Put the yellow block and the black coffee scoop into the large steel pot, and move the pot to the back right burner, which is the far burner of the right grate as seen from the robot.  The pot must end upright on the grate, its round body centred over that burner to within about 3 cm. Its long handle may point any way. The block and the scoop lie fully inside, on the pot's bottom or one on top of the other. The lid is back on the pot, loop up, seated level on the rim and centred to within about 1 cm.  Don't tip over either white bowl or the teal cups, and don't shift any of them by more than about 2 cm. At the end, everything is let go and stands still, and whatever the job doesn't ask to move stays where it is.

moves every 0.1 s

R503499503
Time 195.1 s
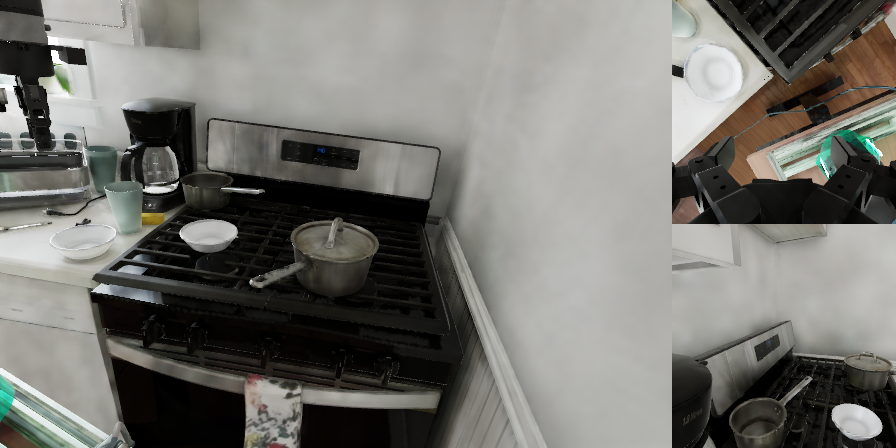C525 R376551406499600499567500426085

R513497510500498500500
R529494520500496500500
R547493530500493500500
R563493537500492500500
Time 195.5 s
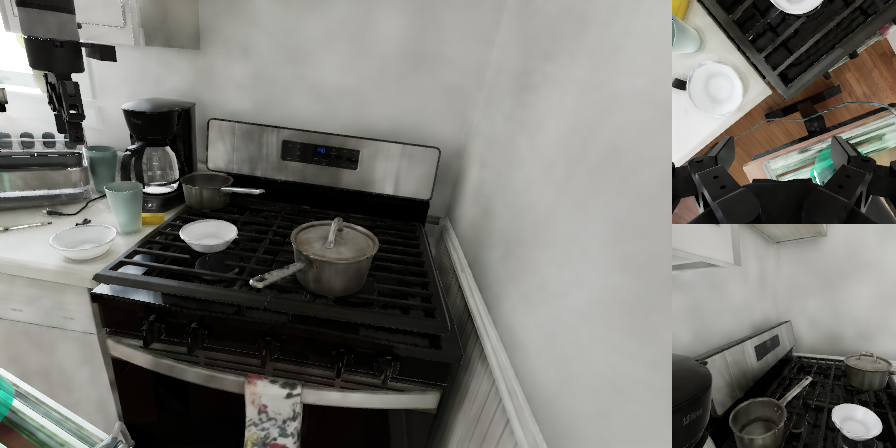C525 R388549414499600499571500430085

R579495541500490500500
R593499541500489500500
R606505538500488500500
R617512532500487500500
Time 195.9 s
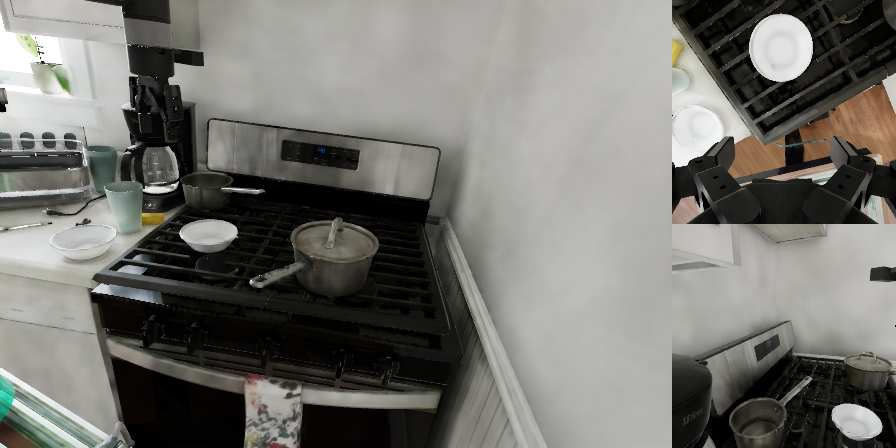C525 R422549429500600500581500441085

R624518524500487500500
R627525514500487500500
R626531503500488500500
R621536493500488500500
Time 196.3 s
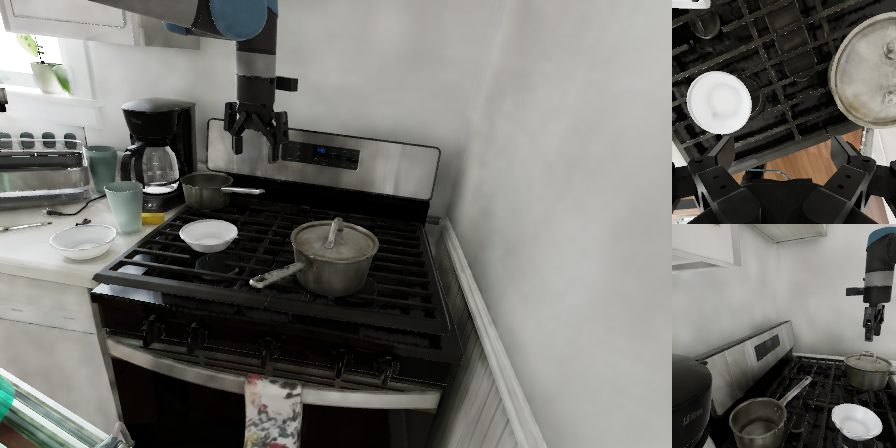C525 R468557434500600500589500455085

R610538486500489501500
R596537481500490501500
R579533479500492500500
R559527481500494500500
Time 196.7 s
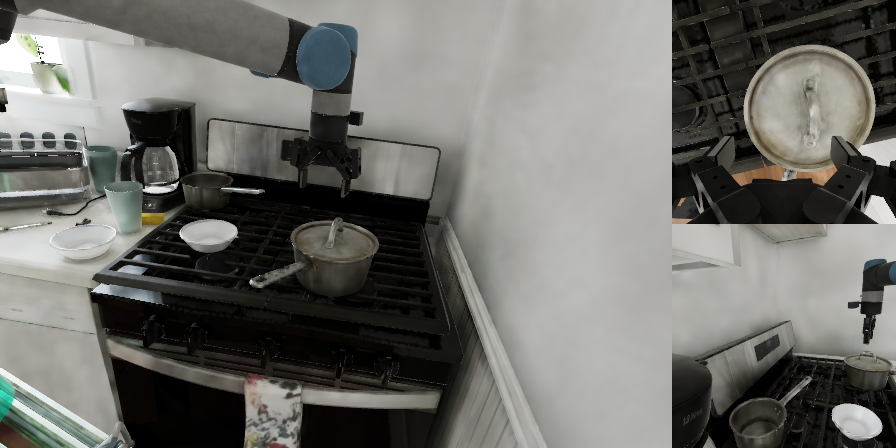C525 R502569428500600500594500466085

R535518487500497500500
R515510494
R503504498
R500503499
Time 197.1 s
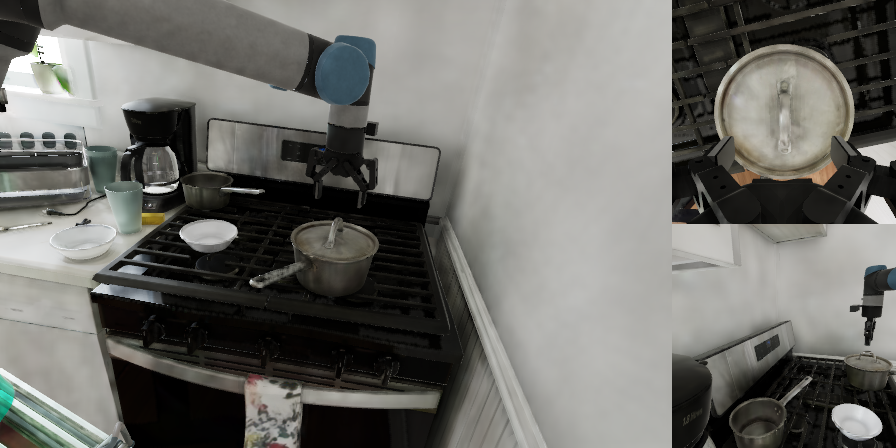C525 R509572426500600500595500467085

R500502499
R500502499
R500502499
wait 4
R501507500499500500460
R502512501499499500460
R502513501500499500460
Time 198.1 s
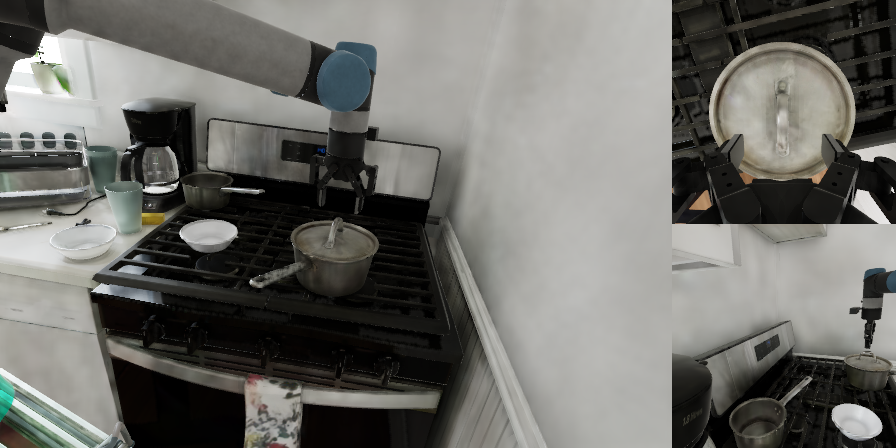C525 R509575426500600500595500468062

R500512501500499500471
R500512501500500500485
R500512501
R500511501
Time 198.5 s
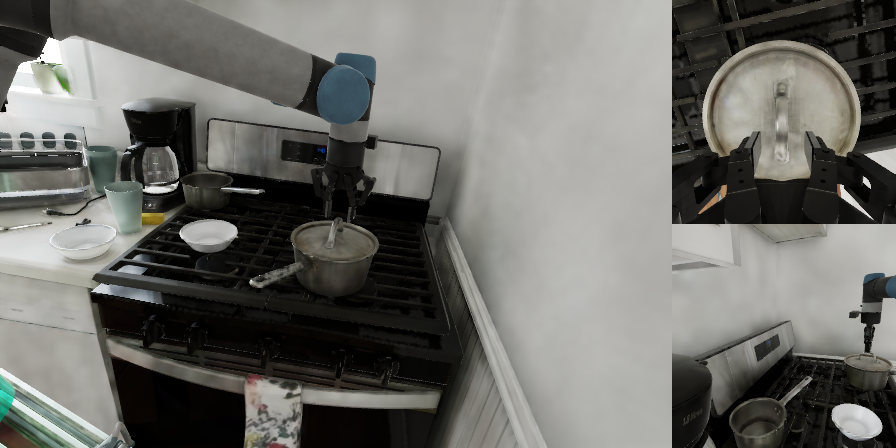C525 R509579426500600500595500468040

R499507501
R499505501
R500505501
R500505501
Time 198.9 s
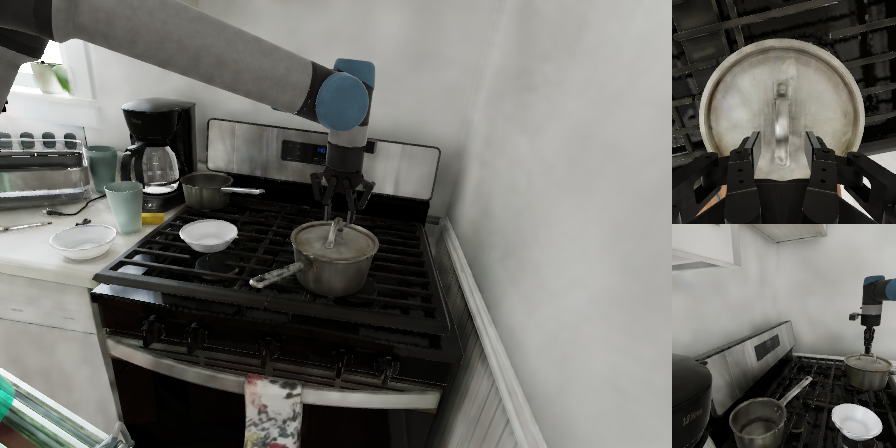C525 R509581426500600500595500468040

R500504501
hold
hold
hold
hold
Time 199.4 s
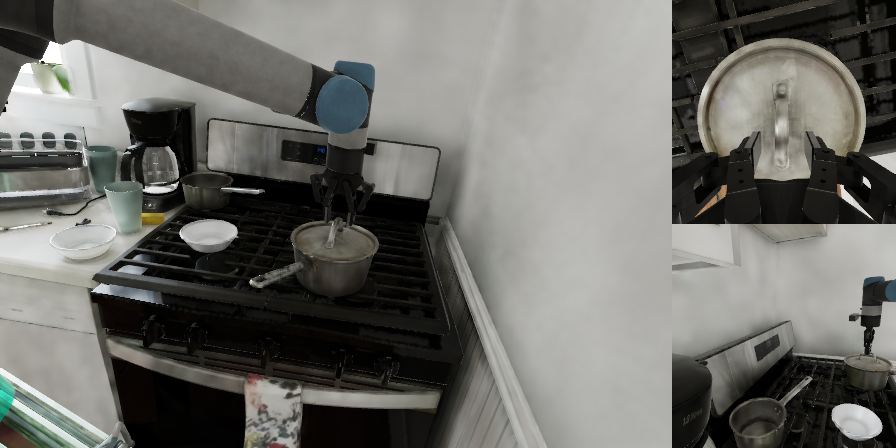C525 R509582426500600500595500468040

R499500501500500500460
R499500500500500500460
R499500500500500500461
R500499500500500500476
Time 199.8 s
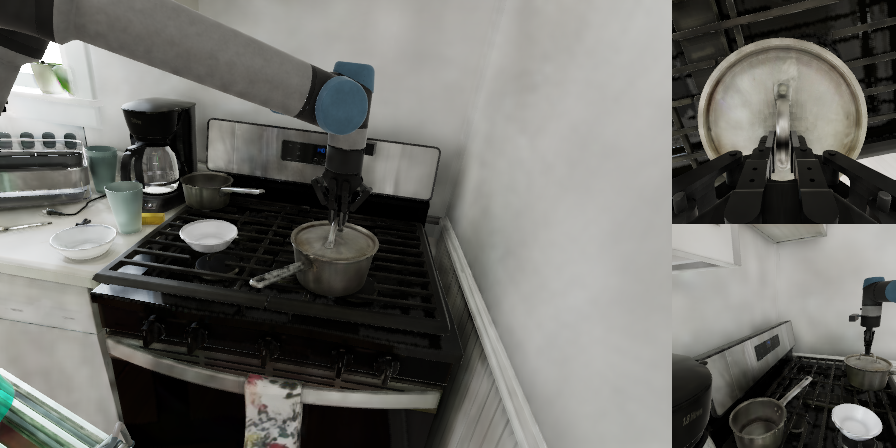C525 R509582426500600500595500468012

R500499500500500500488
R500499500500500500488
R500493500500500500488
R500487500
R500488500
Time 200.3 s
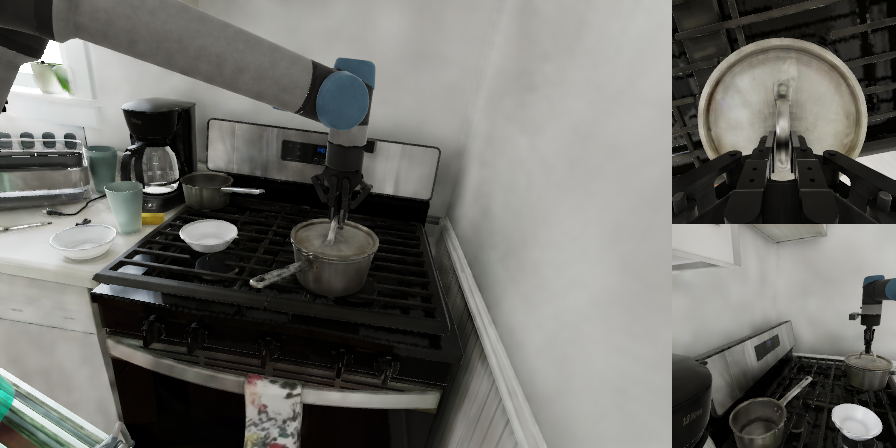C525 R509580426500600499595500468012

R501487501
R501484501
R501485501
R500491500
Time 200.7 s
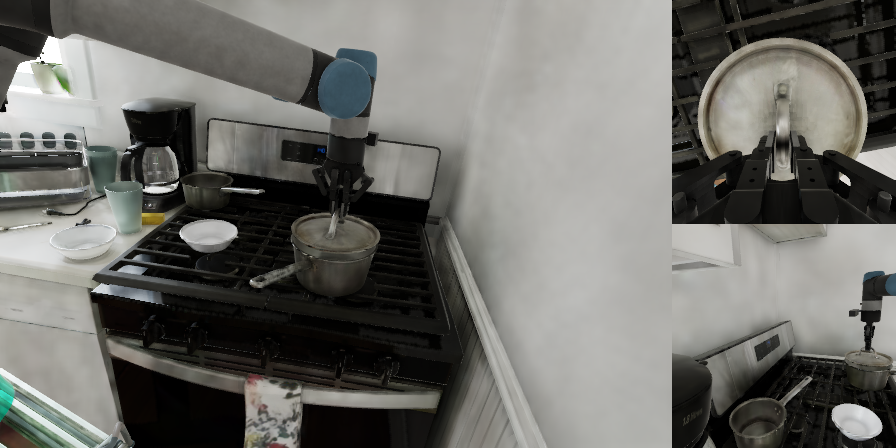C525 R509577426499600499595500468012

R500495500
R500495500
R501496500
R501496500
R500497500
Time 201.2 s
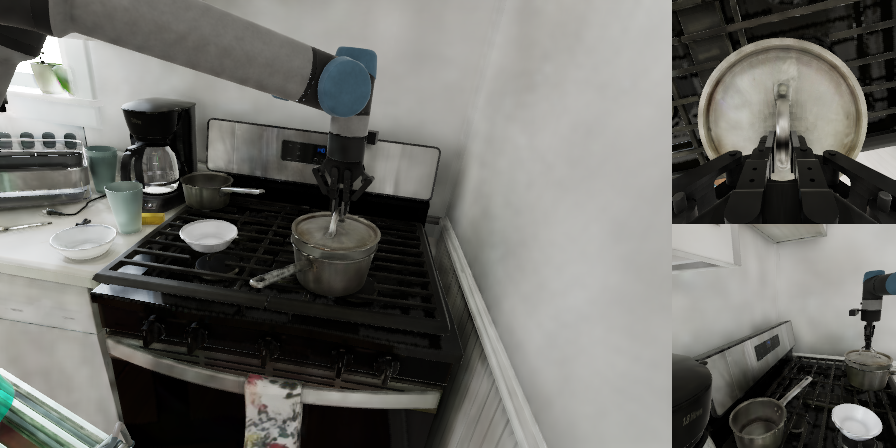C525 R509576426500600500595500468012

R500498500
hold
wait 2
R499500502500501500490
R496500509500504500490
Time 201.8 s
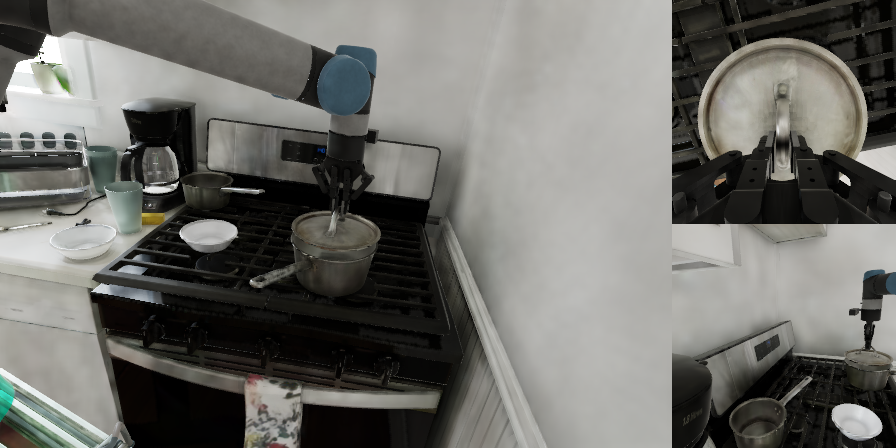C525 R509576426500600500594500467012

R492499518500508500490
R487500528500511500490
R483500535500514500490
R479501540500517500490
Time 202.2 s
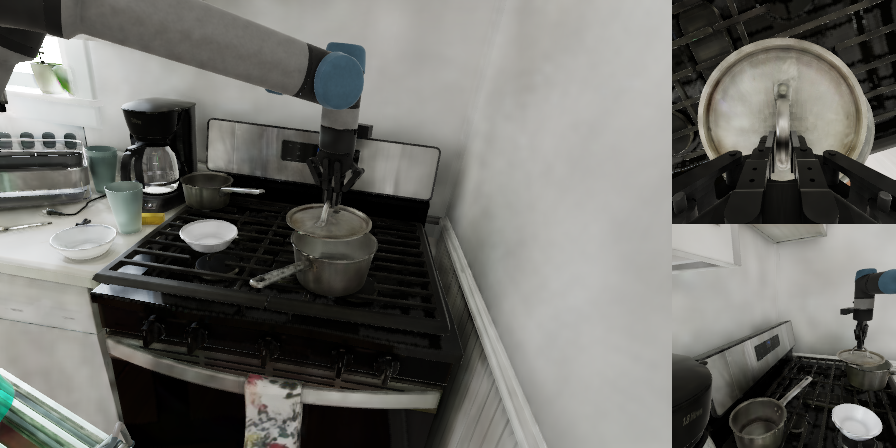C525 R504575437501600500589500454012

R475501544500519501490
R472502546500520501490
R471501546500520501490
R470501544500520500490
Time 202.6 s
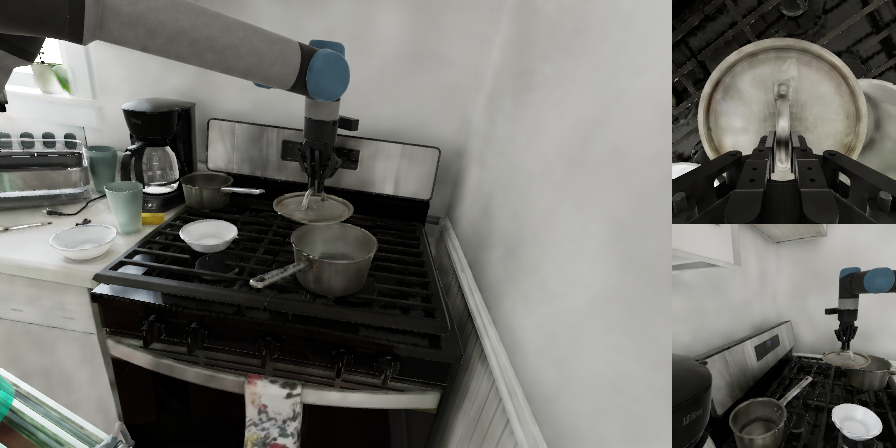C525 R494574453500600500574500433012

R471502541500519500490
R472503537500517500490
R476503530500514501490
R481502523499510501490
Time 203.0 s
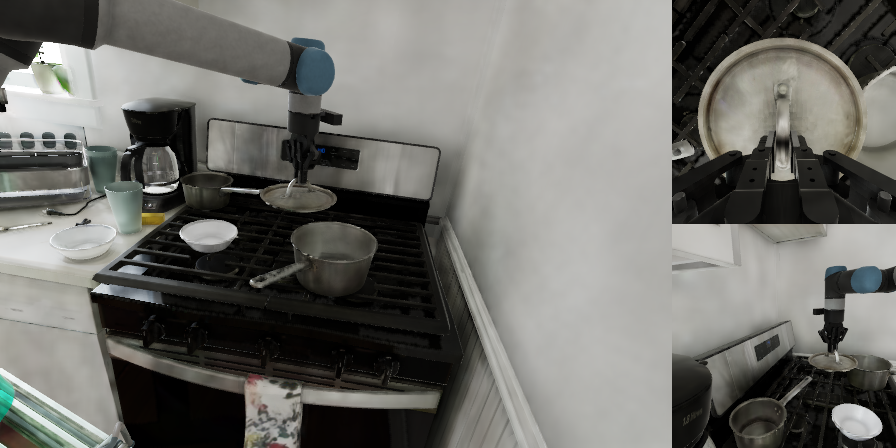C525 R484574465500600501559500419012

R488503514499506501490
R495503507
R499504502
R500504501
